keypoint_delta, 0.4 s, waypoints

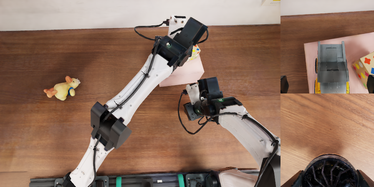R 213 740 224, -14 95 29, 92 1 39, 51. L 116 568 423, 4 69 72, 100 -1 -5, 82. Camera 788, 0 93 37, 100 0 0

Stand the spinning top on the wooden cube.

R497434546536496528459495496 L460491499505501497496500500
